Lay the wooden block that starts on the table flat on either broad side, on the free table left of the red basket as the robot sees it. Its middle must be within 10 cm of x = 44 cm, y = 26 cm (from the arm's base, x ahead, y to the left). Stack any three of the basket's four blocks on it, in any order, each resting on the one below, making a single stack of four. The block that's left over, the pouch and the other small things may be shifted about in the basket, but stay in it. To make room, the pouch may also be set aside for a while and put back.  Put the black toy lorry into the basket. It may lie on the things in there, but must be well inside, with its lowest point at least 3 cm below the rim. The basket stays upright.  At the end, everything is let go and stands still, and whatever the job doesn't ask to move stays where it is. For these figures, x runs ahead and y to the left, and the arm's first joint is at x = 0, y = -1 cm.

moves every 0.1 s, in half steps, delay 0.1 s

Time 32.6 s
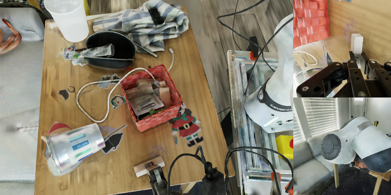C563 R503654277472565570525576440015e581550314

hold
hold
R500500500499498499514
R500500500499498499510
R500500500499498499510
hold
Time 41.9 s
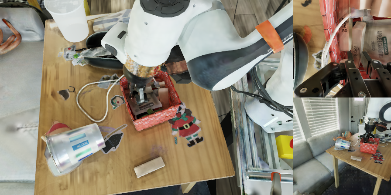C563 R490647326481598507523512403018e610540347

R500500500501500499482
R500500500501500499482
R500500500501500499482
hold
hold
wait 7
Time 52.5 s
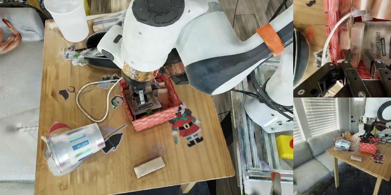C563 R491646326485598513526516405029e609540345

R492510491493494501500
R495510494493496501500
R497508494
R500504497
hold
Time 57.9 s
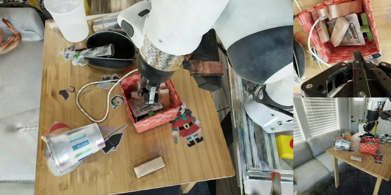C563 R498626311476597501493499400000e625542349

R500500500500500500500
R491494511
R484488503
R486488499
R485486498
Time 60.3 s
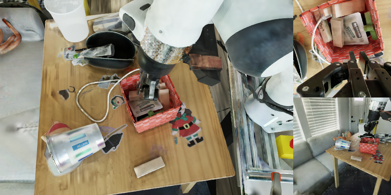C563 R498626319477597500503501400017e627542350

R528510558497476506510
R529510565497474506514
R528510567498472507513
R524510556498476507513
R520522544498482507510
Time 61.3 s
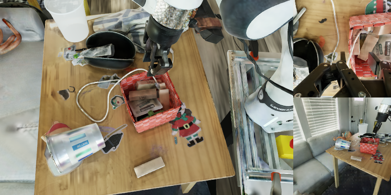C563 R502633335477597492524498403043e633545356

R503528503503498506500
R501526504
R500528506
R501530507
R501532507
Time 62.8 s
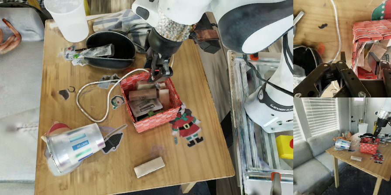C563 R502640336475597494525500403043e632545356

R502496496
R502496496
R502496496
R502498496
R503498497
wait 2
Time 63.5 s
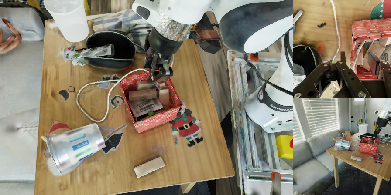C563 R502639336474596493525500403043e633545356

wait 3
R501512501
R500522503
R500530503
R494532503
R490530501
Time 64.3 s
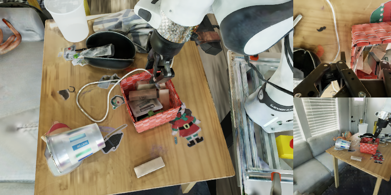C563 R504642336475597493525499403043e633545356

R487530501
R486528502
R486528502
R486522502
R486516502
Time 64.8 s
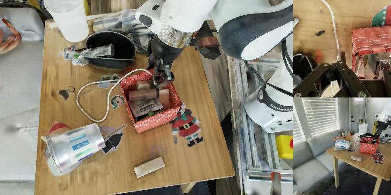C563 R504646336475597493524499403043e631544356

R487512498500500497504
R488510495502498493500
R486510491503498489510
R486506488504500486506
R488504487504500483511
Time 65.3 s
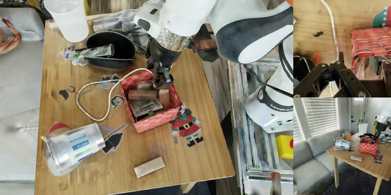C563 R503648335477597493525499403051e629544356

R490504482505500482506
R490504480504500480510
R491504475504502480506
R490504474504502480509
R491502473504502480500
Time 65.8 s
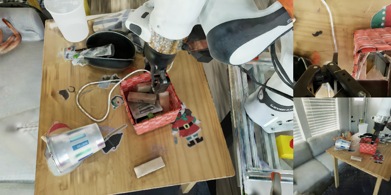C563 R502648334485599497525501403067e623542354

R493502474502502482506
R493502474501502483500
R493502477499502487500
R495502480498502489500
R497502481498502491500
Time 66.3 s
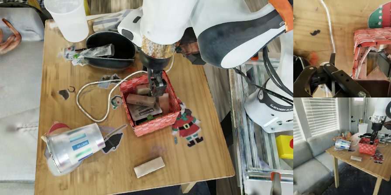C563 R502648333490600499525502403073e619541352

R497502481496502493500
R498500480496500493500
R497500484497500494500
R496500490
R497502497
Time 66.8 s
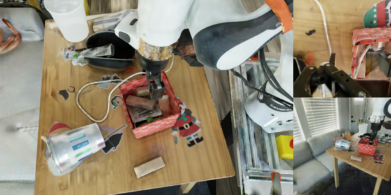C563 R502648330493600498524500403073e617541352

hold
R501500504
R501500504
R501498504
R501498504
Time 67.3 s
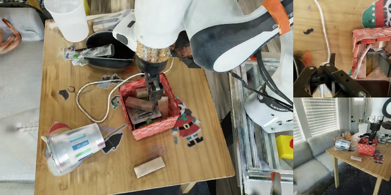C563 R501648330494600498525500403073e616541351

R501498504
R501498504
R501498504
R501498504
R503498503
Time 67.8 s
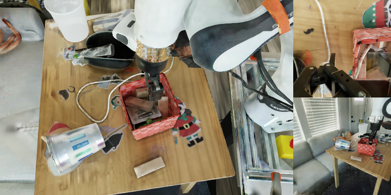C563 R501648330494600498525500403073e616541351

hold
hold
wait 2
R500498503500500500484
R500496506500500500484
R500496508500500500476
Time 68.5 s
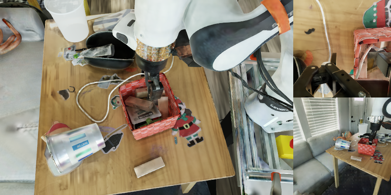C563 R501648331494600498525500403060e616541351

R499496511500500500485
R499496514500500500492
R500498518
R503498521
R503500524
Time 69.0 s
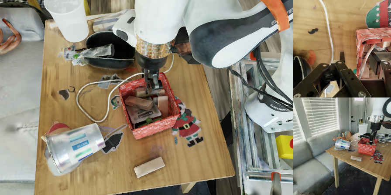C563 R501647332493600498525500403045e617541351

R505500520
R506502522
R507502523
R507502520
R509502522
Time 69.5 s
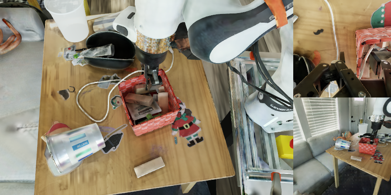C563 R501647335493600497525499403045e617541351

R510504523
R509504519
R509504516
R508504512
R508504509
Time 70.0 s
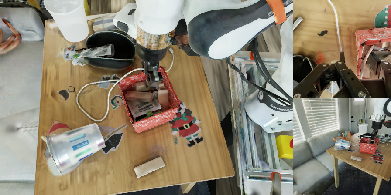C563 R501647337493600497525499403045e618541352

R508504509
R508504509
R507504510
R504502507
R503502506
hold
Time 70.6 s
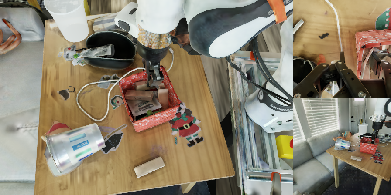C563 R502647338493600497525499403045e618541352

hold
hold
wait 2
R497486494
R495470488
R495444488
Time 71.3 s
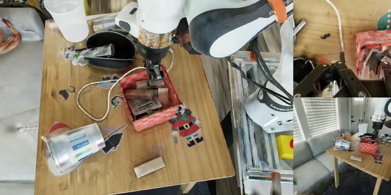C563 R502647338494600498525500403045e619541352

R492418488
R491410484497506500500
R493410480497510500500
R492436464492524494495
R493460447486536488495
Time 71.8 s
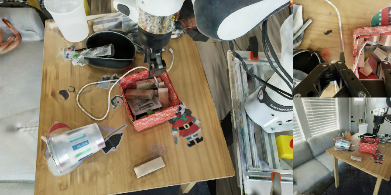C563 R503636339494600498523499403045e623542353

R492480434482546484493
R488490430480550481500
R484500428480550481494
R481506434480548481500
R480506445484536485500
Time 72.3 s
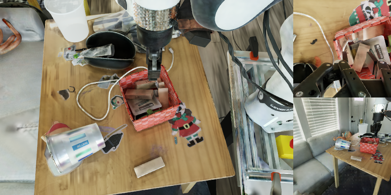C563 R505633330501599488494488401033e621542352

R481510458491524490500
R482512465493514493500
R483514467496510496500
R483514467494508497500
R483516467496506498500
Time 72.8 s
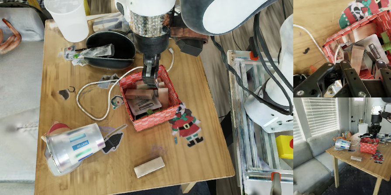C563 R505635328504599485486486402033e618541351

R483518467494506500500
R483518467496506501500
R482516468496506501500
R482512471496506501500
R480508472494506503500
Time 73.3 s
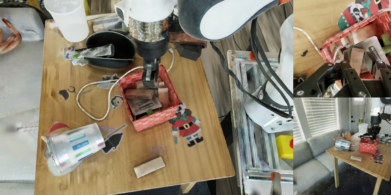C563 R505637327506599486486486402033e617541351

R480506472494506503500
R480506472494506503500
R482506474494506503500
R484506477496504501500
R489504485
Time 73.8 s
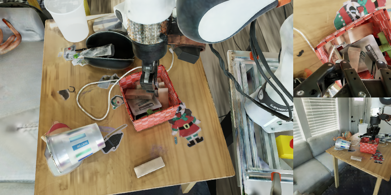C563 R504637325505599484484484402033e616541350

R492502494
R494498500
R497494503
R497494503
R498494504
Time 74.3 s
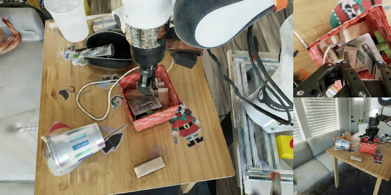C563 R502638323504598483483484403033e615541349

R500496503
R503498503
R503500503
R503500503
R503500503
R503500503
R504500502
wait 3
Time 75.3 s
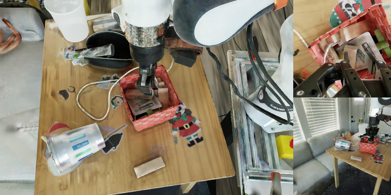C563 R502638324504598483483484403033e614541349

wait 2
R500514503503498500500
R500524503
R498530504504496499500
R498534504506496500500
R498532504504496502500
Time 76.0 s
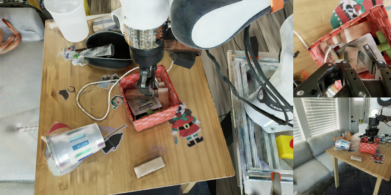C563 R503640324507598483483485403033e613540349

R496530504506496503500
R494526505504496504500
R496526504504496504500
R496528504503496506500
R497526503504496507500
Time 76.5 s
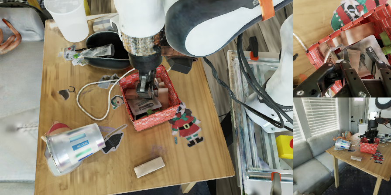C563 R503644323509598485483486402033e611540348

R498522504504496507500
R498518504501496507500
R500512506501496507500
R498512507501496507500
R500510506501496507500
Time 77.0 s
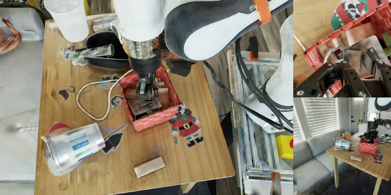C563 R503645323509598485483486402033e610540348

R498510504501496507500
R501510504503498506500
R503506503
R504504504
R506502503
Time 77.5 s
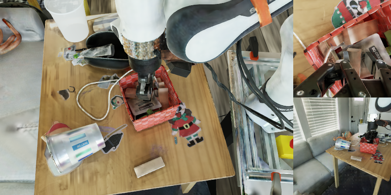C563 R502646324506599485485486402033e610540348

R506502500
R506502500
R506500500
R504500502
hold
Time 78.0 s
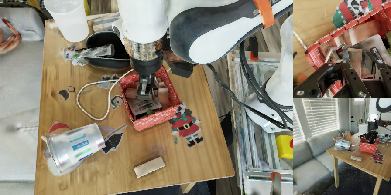C563 R502646324505599486485487402033e611540348

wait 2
R503494500
R503490503
R507488505504500499500
R510488508507500496500
R510488508507500496500
R505488506
R501486501
R499486501
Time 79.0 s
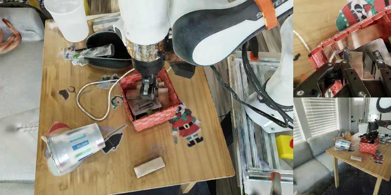C563 R504647325506599489486490401033e612540348

R499486501
R497486500
R497488500
R494492500
R494496500
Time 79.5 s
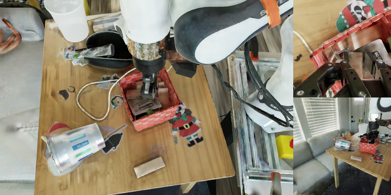C563 R504645325507599489485490402033e613540348

R494498500
R496502498
R497502500
R497504500
R497504500
R497504500
R497504500
R497504500
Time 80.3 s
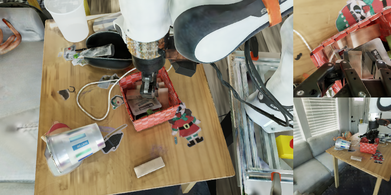C563 R504644325507599489485490402033e613540348

hold
hold
hold
hold
hold
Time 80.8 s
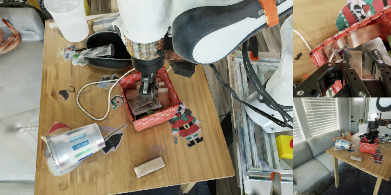C563 R504645325507599490485491402033e612540348

hold
R503502500501494501500
R504504502504488502500
R504510502503488500500
R504514499501490501500
R504514499500492500500
R504512499499494501500
R503510500499494501500
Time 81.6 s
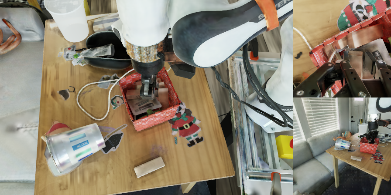C563 R504646325508599492488493401033e611540347

R503506500499494501500
R503506500499494501500
R503506500499494501500
R503506500
R503506500
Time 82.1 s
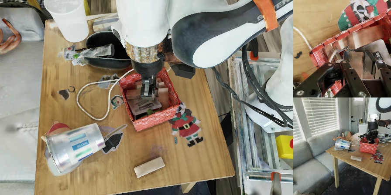C563 R504646325508599492490493401033e611540347

R501504499
hold
hold
hold
hold
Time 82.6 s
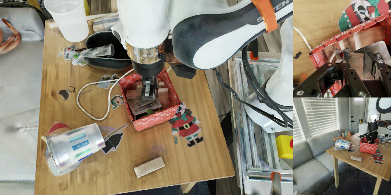C563 R504647325508599492491492401033e611540347

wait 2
R500498497500506500500
R499496493500512497500
R498496489499518496500
R497494484495524494500
R495494480489528491500
R493494477483532491500
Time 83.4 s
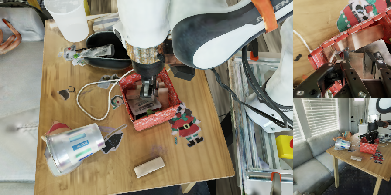C563 R504647324508599490483491402033e611540348

R491496478482532489500
R488496478481534488500
R487496480481534488500
R485496481481534488500
R484496482482532489500
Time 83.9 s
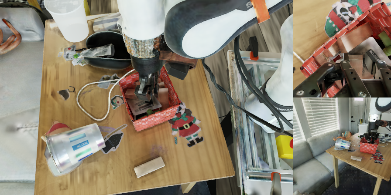C563 R504647322508597478467482407033e611540348

R485496484483530491500
R485496486488524492500
R486496488492520494500
R486498491493514495500
R488498492496510496500
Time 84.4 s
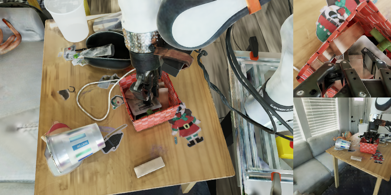C563 R503646320508595469456475414033e610540348

R488500492497508497500
R489500494497508497500
R489500494499506496500
R490498495
R494498497
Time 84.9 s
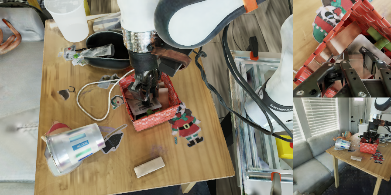C563 R502646320508594467452475416033e609540348

R497498497
R503498497
R506496500
R508496500
R507496502
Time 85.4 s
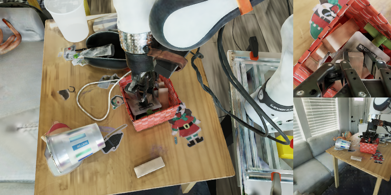C563 R501647319508594467451475416033e607540347

R506498500
R503498500
hold
hold
R503498500500498503467
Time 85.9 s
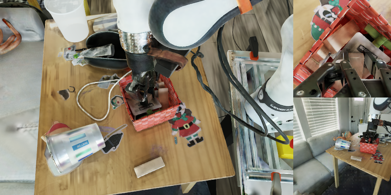C563 R501646319509594467451475416033e607540347

R503498500500498503467
R503498500500500503471
R503498500500500503475
R503500500500500503475
R503500500501500501475
